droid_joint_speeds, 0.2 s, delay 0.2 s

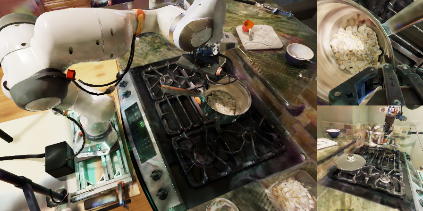R joints 44 -31 -43 -130 -31 112 -20, 468 -90 239, 10 -16 -98, -55 81 -19, 8. Camera 122 -515 840, 18 54 -82, 95 -32 0

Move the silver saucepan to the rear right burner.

[0.83, 0.61, -1.31, 0.53, 0.63, 0.27, -1.16, 1.00]
